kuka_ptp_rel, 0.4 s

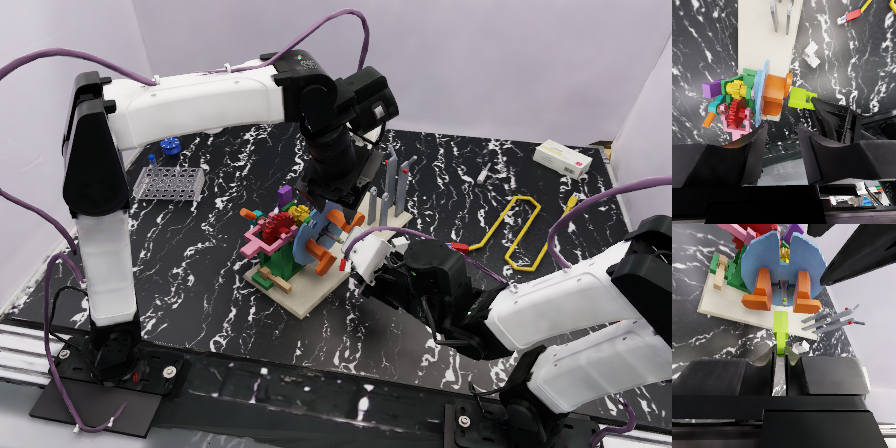R joints 63 66 9 40 16 -33, 203 -61 96, 67 69 -29, 68 -42 60, 12. L joints -57 102 100 -68 -17 -35, 226 5 194, 43 -12 -89, -32 -95 -3, 48. Camera -351 -97 716, 71 13 -69, 18 -98 0

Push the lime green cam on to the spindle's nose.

R: PTP_REL {A1 -0.18, A2 0.37, A3 -0.08, A4 0.49, A5 -0.34, A6 -0.15}
R: GRIP(0.0)
L: GRIP(48.7)
